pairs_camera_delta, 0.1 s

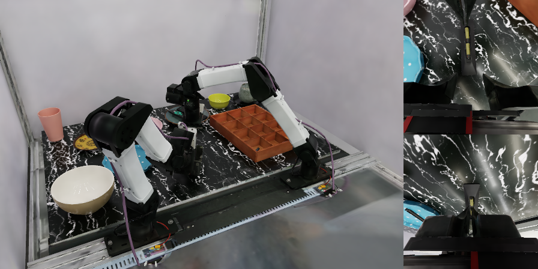R -40 27 1227, 0 78 63, 99 8 -10, 3. L -53 122 1121, 16 6 99, 98 11 -16, 65. Camera 705, 0 -86 -51

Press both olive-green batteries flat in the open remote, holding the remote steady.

R: position x=+1 y=+15 z=+8 rotation rx=-1.6 ry=+0.6 rz=-1.1 grip=-1 | L: position x=-2 y=-10 z=+8 rotation rx=+4.8 ry=-2.4 rz=-3.9
